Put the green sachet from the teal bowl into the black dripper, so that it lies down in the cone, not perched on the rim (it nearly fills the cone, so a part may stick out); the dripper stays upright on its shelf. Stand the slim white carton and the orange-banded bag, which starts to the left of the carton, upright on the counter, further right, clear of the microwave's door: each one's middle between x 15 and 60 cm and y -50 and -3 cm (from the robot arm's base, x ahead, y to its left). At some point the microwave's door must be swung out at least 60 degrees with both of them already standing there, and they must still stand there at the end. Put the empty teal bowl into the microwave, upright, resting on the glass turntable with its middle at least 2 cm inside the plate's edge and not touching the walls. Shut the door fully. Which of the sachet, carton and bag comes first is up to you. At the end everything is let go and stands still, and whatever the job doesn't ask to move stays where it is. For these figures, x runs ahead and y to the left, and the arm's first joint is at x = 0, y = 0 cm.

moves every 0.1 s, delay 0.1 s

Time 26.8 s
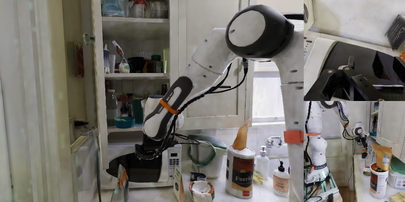C505 R493594440488596527405497467066e567470351

R463502501502500497500
R461502501501500497500
R460502502502500497500
R457501501502499497500
R464502501502500497500
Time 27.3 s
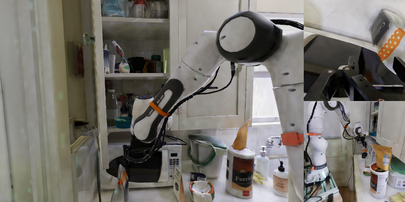C505 R478594439486595529407497464066e561473353

R467503502501500497500
R472503503501501497500
R474502503501501497500
R477502503502501497500
R480502502502501497500
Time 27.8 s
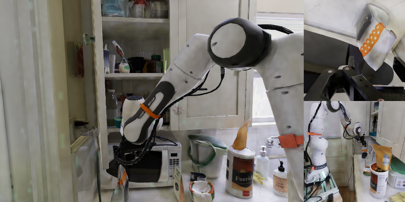C505 R467594437484594530408497461066e556475354

R484502502501501497500
R486501502501502496500
R487501503501502496500
R487501502501502497500
R487501502501501497500
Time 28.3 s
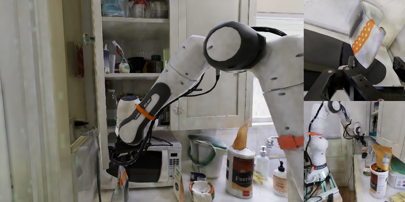C505 R462593437484594530408497460066e553477355

R490502502501502497500
R493502502501502496500
R496502502501502496500
R497502502501502496500
R497502502501502497500
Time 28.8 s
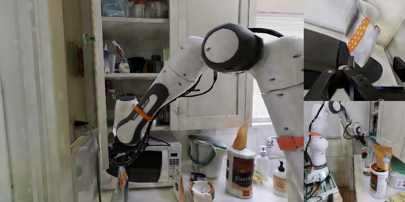C505 R460594437484594531408497460066e552478355

R498501502500502497500
R498501503500502497500
R499501503
R499501503
hold
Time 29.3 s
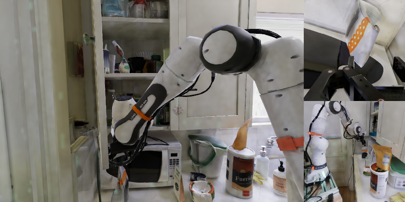C505 R459594437487594531408500462066e551478355

hold
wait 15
R501512500500499500500
R502522501500498500500
R502530502
R500527504
